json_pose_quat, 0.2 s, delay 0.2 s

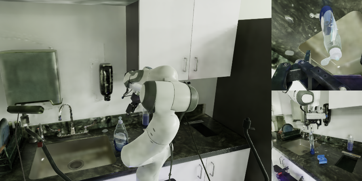R 410 -68 285, 27 29 -92, -70 71 2, 88. Camera -717 366 818, 88 -38 -29, -39 -92 0
{"arm": {"position": [0.410, -0.068, 0.285], "rotation": [0.182, -0.371, 0.907, 0.087], "gripper": 0.088}}

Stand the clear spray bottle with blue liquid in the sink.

{"arm": {"position": [0.406, -0.055, 0.282], "rotation": [0.199, -0.392, 0.894, 0.086]}}
